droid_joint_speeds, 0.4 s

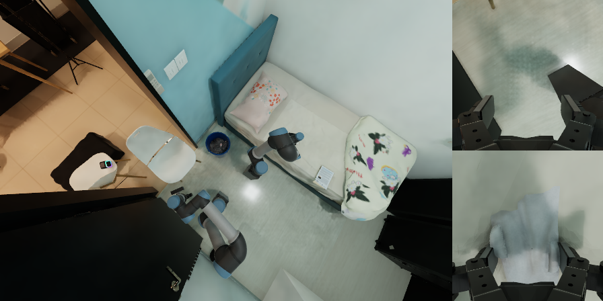R joints -302 -76 133 -147 -90 -59, -9 -696 467, 0 0 -100, -77 -64 0, 59. L joints -191 -126 121 -85 -90 19, 233 403 757, 0 0 -100, -29 -96 0, 66. Camera 113 84 1964, 17 -15 -97, -65 -76 1

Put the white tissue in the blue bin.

[0.10, -0.42, -0.08, 0.50, -0.01, 0.18, 0.59, 0.00, 0.00, 0.00, 0.00, 0.00, 0.00, 0.23]
